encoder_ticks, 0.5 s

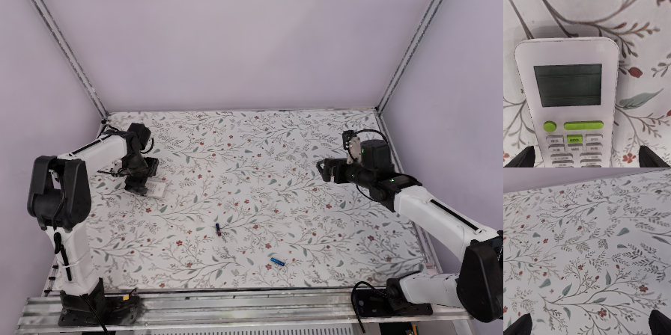R joints 15 77 46 -8 -8 15, 368 -267 164, 71 35 -62, 21 -94 -28, 91. L joints -9 122 87 -54 0 -88, 393 334 28, 2 -1 -100, 98 -20 3, 80. Camera -116 -2 889, 55 -2 -83, -3 -100 1
2223,2929,2573,1962,1953,2214,91,1946,3432,3040,1428,2054,1043,80

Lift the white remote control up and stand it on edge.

2223,2929,2573,1962,1953,2214,91,1950,3443,3031,1423,2052,1035,80
